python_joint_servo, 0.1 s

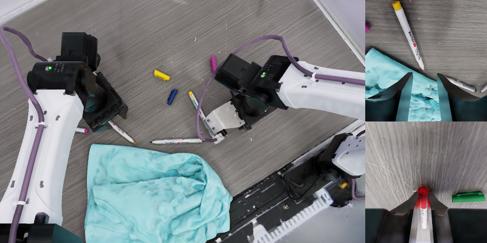R joints 22 88 42 -44 0 -68, 207 -253 14, -1 0 -100, 100 2 -1, 13. L joints -32 128 110 -67 0 -38, 350 58 71, 7 -5 -100, 10 -99 6, 35. Camera 146 0 759, 16 -10 -98, -53 -85 0
right.servo_j([0.384, 1.538, 0.734, -0.771, -0.001, -1.194])
right.gripper.move(0.013)
left.servo_j([-0.564, 2.235, 1.912, -1.163, 0.003, -0.662])
left.gripper.move(0.035)

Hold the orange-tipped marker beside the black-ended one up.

right.gripper.move(0.000)
left.servo_j([-0.543, 2.246, 1.860, -1.117, -0.006, -0.778])
